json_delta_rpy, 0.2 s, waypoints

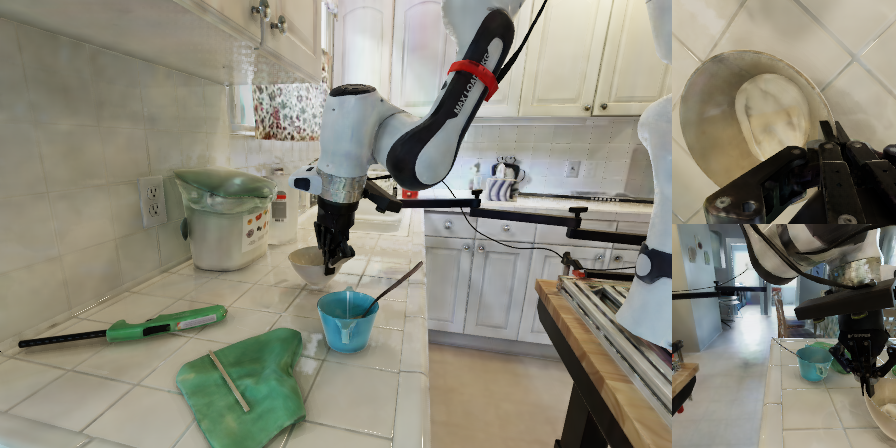R 581 9 65, 17 -24 -95, -66 69 -30, 4. Camera 402 618 311, 25 -94 -23, -96 -27 1

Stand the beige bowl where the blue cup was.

{"arm": {"position": {"x": -93.0, "y": -31.9, "z": 9.4}, "rotation": {"roll": 1.3, "pitch": -1.6, "yaw": -1.1}, "grip": 0.00}}
